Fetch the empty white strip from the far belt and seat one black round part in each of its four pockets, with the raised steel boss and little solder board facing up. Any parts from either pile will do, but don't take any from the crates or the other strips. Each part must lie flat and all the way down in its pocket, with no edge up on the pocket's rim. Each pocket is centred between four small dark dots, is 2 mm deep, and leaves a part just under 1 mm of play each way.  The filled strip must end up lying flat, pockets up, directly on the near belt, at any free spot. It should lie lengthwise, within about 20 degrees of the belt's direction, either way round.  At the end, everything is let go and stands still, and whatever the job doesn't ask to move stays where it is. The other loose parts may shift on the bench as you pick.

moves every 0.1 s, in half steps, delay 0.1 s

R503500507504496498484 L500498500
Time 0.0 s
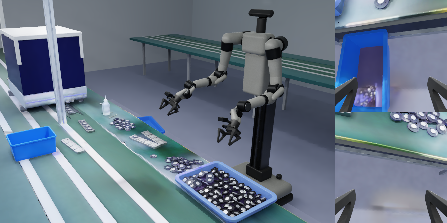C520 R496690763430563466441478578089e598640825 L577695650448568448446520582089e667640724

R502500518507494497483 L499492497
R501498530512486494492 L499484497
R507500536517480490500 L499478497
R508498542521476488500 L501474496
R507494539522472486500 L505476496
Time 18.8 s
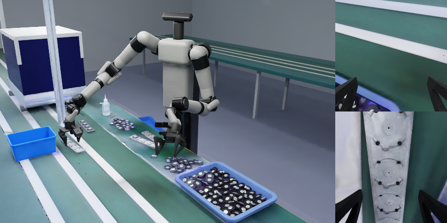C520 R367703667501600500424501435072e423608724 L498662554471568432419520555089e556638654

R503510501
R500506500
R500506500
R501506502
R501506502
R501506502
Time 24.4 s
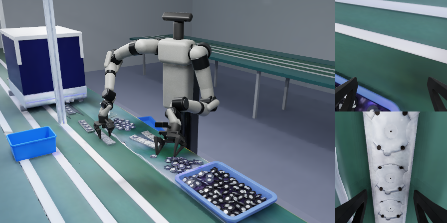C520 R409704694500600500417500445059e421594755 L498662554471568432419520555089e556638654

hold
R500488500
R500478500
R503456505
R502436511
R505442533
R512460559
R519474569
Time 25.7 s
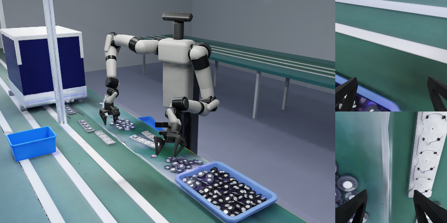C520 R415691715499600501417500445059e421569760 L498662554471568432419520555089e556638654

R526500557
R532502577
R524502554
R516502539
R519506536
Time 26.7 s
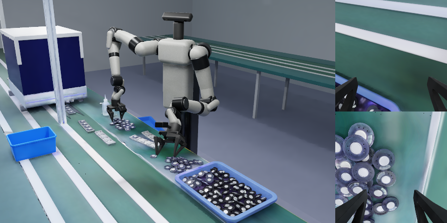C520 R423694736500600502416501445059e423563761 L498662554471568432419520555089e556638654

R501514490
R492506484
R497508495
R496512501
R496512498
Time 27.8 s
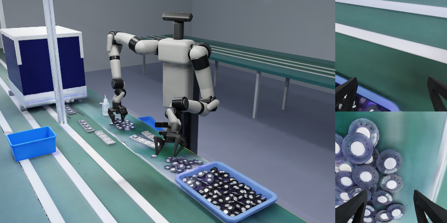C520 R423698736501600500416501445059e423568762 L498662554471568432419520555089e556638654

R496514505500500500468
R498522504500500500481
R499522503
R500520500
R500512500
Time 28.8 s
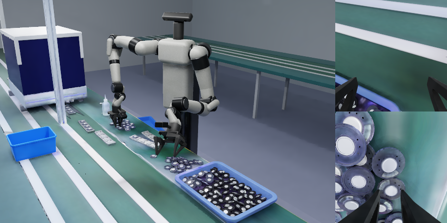C520 R422705737501600501416501446026e423573762 L498662554471568432419520555089e556638654

R501508497
R501504497
R501504497
R501502497
hold
R501504497
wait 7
R501504497
R501506497
R501506497
R501504497
R499504498
R501504497
R501506497
R501504497
R501504497
R501506497
R501506497
R501504497
R501504497
R501504497
R501504497
R501504497500500500491
R501504497500500500491
R501504497500500500483
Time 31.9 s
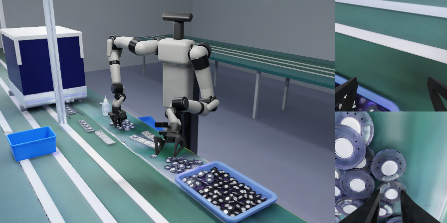C520 R422705737501600501416501445019e423574762 L498662554471568432419520555089e556638654

R502500499500500500486
R503498501500500500488
R504498499499500498493
R503498501500500500493
R502500499500500500493
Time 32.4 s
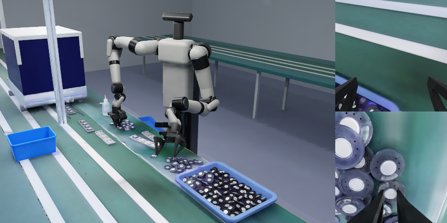C520 R422705737500600501416501445016e423574762 L498662554471568432419520555089e556638654

R502500499
R503488501
R502478499
R496458493497500502490
R490442492
R468446473497500507490
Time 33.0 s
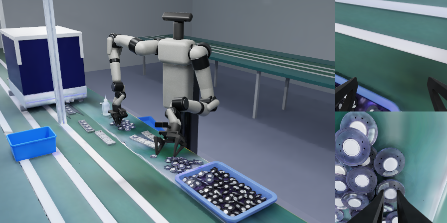C520 R422699736500600499417499445016e423570762 L498662554471568432419520555089e556638654

R452460457497502509490
R460474462497502507490
R456484455497502507490
R454494452497502507490
R451498444496502508490
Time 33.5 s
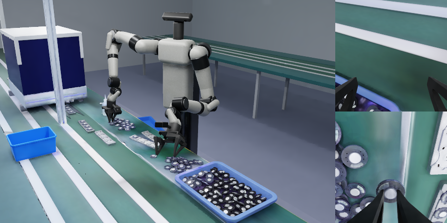C520 R411694725492600495417490445016e423566761 L498662554471568432419520555089e556638654

R469498470
R469498470499502503490
R456500459499502506490
R444498448498502508490
R454500452499500506490
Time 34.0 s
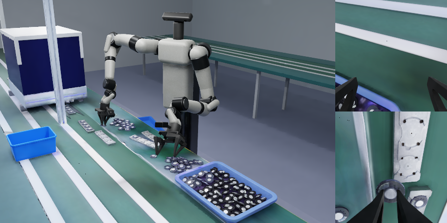C520 R400694715485599493418484446016e421571760 L498662554471568432419520555089e556638654

R465506461
R470506469499500503490
R480502480
R489510491
R493518497
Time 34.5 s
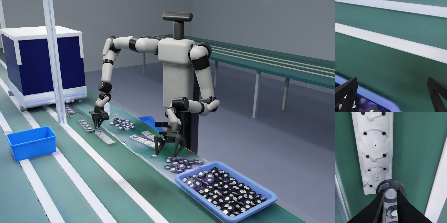C520 R394696708483598491419481445016e420577759 L498662554471568432419520555089e556638654

R497520499
R501512502
R507510507
R507508510
R509510511
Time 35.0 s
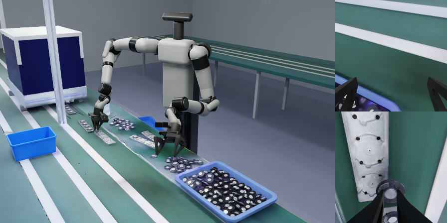C520 R394698707483598491419481445016e420580758 L498662554471568432419520555089e556638654

R512510511
R510510508
R506506506
R506504506
R503502505
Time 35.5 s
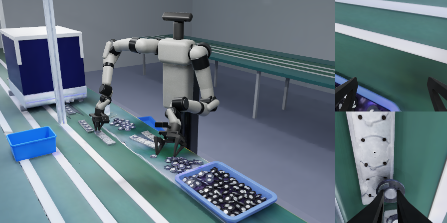C520 R395699707483598491418480446016e420581758 L498662554471568432419520555089e556638654

R502502506
R503502505
R503502505
R503502505
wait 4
R502504503
R506508506
R511510505
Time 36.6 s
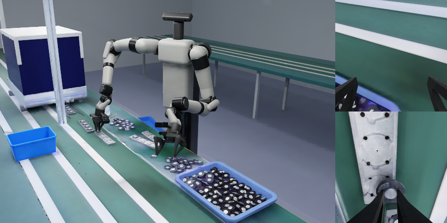C520 R396700709482598492418481446016e420581759 L498662554471568432419520555089e556638654

R513512506
R511508502
R511504502
R510500501
R510500501
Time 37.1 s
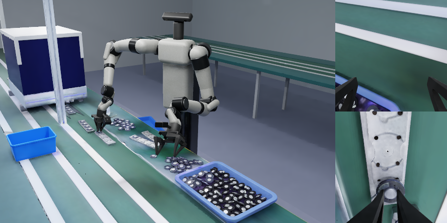C520 R398702710482598492418480446016e421582759 L498662554471568432419520555089e556638654

R513500501
R516502502
R518502502
R518502505
R515502505
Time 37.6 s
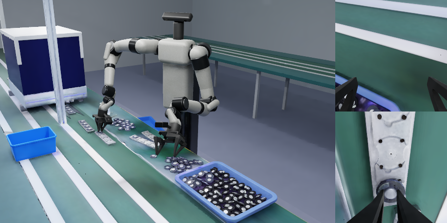C520 R399702710481598491419479445016e421582759 L498662554471568432419520555089e556638654

R514504503
R514504503
R512504504
R514504503
R513504501
R511504502
R508502502
R508502502
R506502501
R504502502
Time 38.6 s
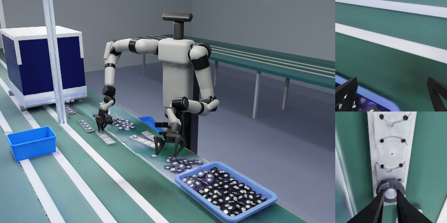C520 R400702710481598491419479446016e421582759 L498662554471568432419520555089e556638654

R504502502
R504502502
hold
hold
R502502503
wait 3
R503502501500502500532
R503502501500502500532
R497500499500500500523
R485492491498498504505
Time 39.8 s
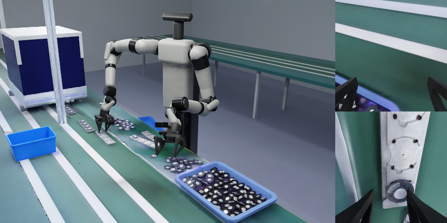C520 R402703712484598493418483446045e421582759 L498662554471567432419520555089e556638654

R481490489
R483492489
R488494493
R492486496
R494478494
R497460499500500500500
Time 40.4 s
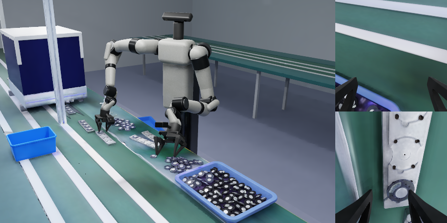C520 R402701711483598492418482446046e421579760 L498662554471567432419520555089e556638654

R501448509501500497500
R517456537503502493500
R527470556506502491500
R524482551506500494500
R525488548503500493500
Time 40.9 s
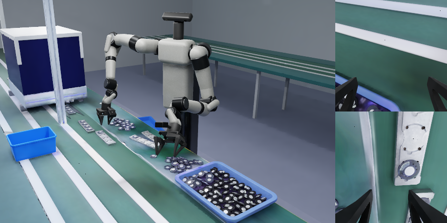C520 R407693720489599495417488445046e422569761 L498662554471568432419520555089e556638654

R530494552502500492500
R535498563506502491500
R535498563504502492500
R542500563503500491500
R535502561504500492500
